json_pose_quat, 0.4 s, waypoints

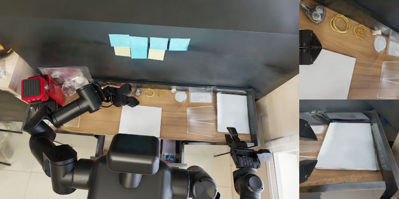R 267 -481 108, 71 2 -71, -71 -2 -71, 40. L 410 42 62, 15 -58 -80, -97 -24 0, 0. Camera 19 -48 1214, 34 1 -94, 8 -100 2
{"right": {"position": [0.267, -0.481, 0.108], "rotation": [0.274, -0.663, 0.644, -0.267], "gripper": 0.040}, "left": {"position": [0.410, 0.042, 0.062], "rotation": [0.191, 0.749, -0.584, 0.248], "gripper": 0.000}}

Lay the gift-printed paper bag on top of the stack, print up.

{"right": {"rotation": [0.274, -0.663, 0.643, -0.266], "gripper": 0.042}, "left": {"position": [0.429, 0.027, 0.052], "rotation": [0.199, 0.713, -0.632, 0.227]}}
